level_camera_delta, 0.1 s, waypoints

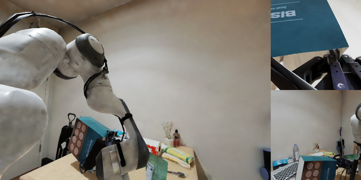R -154 207 660, -36 -33 88, 44 -89 -15, 7. Camera 450, 0 -8 100, 100 -3 0

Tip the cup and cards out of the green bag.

R522513492507497513494
